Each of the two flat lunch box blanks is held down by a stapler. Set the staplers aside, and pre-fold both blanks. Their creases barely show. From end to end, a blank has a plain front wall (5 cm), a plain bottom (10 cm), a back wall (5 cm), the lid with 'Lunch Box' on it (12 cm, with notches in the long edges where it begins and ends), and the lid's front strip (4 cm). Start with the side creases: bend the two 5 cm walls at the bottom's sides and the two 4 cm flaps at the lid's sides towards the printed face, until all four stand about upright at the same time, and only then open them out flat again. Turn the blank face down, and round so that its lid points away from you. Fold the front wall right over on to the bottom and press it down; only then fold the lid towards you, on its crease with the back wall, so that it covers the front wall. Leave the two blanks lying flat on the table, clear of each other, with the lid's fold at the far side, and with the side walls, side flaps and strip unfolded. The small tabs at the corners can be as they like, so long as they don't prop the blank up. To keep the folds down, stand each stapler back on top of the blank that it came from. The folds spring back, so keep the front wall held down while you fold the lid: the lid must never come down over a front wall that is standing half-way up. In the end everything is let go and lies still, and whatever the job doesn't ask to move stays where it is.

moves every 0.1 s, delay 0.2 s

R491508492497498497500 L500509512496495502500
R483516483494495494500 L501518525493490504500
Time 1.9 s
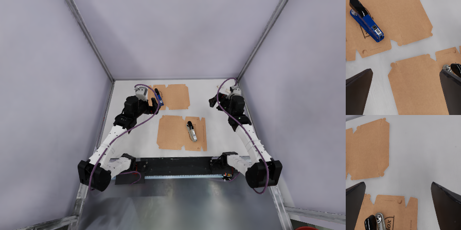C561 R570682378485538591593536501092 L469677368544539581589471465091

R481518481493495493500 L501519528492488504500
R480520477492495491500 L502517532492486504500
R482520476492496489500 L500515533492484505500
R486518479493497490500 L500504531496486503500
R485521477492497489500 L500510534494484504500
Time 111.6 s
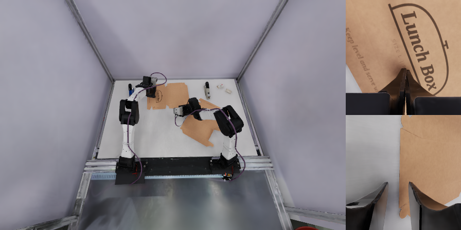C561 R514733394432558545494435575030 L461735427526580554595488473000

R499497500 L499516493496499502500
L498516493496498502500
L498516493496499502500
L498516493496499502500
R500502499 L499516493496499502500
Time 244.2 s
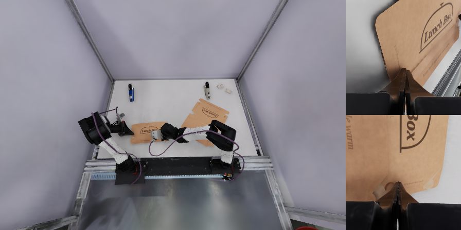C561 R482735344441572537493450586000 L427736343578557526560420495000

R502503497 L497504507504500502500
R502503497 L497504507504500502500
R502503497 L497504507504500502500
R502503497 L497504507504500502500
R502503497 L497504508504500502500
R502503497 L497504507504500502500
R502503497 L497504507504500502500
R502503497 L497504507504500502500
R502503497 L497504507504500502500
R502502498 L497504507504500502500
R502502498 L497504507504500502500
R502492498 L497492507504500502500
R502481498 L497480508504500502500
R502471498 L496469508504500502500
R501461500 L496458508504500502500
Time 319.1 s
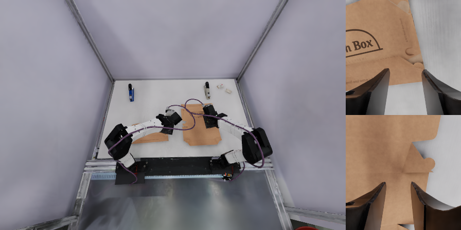C561 R569729358518585549595472515036 L484722342495589544597515482044

R457477534514503496500 L471485498503515495500
R465480528512502499500 L480483500504512495500
R467480526512503498495 L482481502505514494500
R468479526512503497495 L480484501504515495500
R457476532514502496500 L469487498503516496500
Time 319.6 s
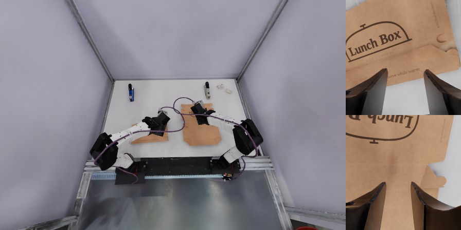C561 R558726365524579557592463513035 L471720341500589546594515471050

R464480524511502498500 L479485500504513495500
R467481519510502496500 L481485500504515495500
R468482516510503494500 L479487498504516496500
R458482518510502493500 L470489496503518497500
R452485514509502490500 L464487496504518497505
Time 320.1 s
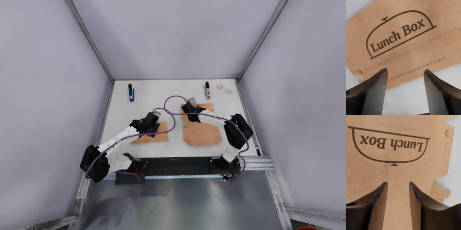C561 R546723373529571565589455510031 L459719339506589546590515460050

R453486509507503488500 L465486495504520497505
R456487505506504485500 L466489493503522498500
R461489500505504484500 L468491491502523498500
R469490497504504485500 L473491492502523498500
R477490495504504486500 L480491493502522498500
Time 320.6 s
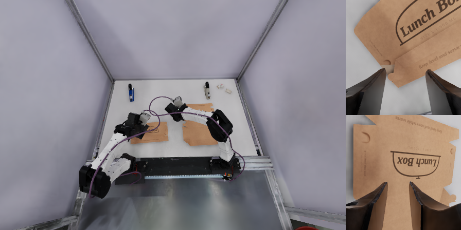C561 R528722378535563569582443509031 L442717338510588547586516452054

R484488495504504488500 L487491494503521497500
R489487496504503491500 L495490497504519496500
R494491497503503494500 L502489500505515496500
R497495497503502496500 L509488503505512496500
R497497499503502498500 L511488504505509496500
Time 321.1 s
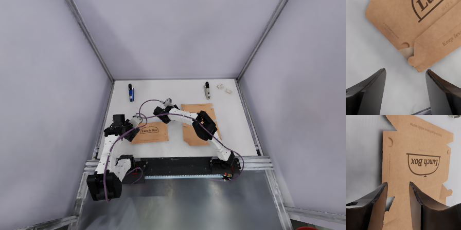C561 R516724378545555570572431508031 L429717335515589543578516440054

R496498499503501500500 L510488505505506495500
R493498500504501501500 L510488505505505495500
R492498500504501502500 L510488505505504495500
R492500500504501501500 L508488505505503496500
R492499500504501501500 L505489505504501497500
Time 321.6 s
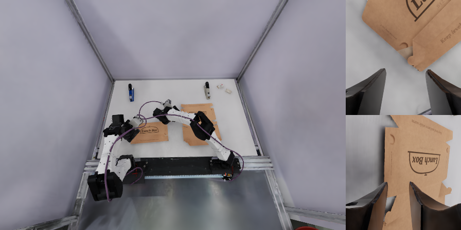C561 R516726377549554569569428507031 L429717334519589542573516434054

R492496501504501502500 L503492505503501498500
R492492502505501503500 L501496502
R492489502505501503500
R492489502505501503500
R492488502505500503500
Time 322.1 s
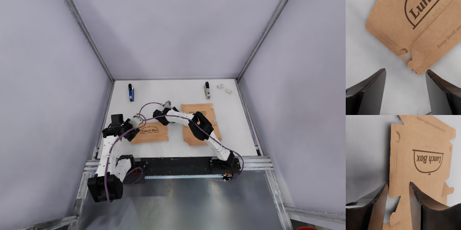C561 R516729376550553569568427508031 L431714335524586545572516432054

R493490502504500502500
R497494501
R499495501
R501497501
R502499499
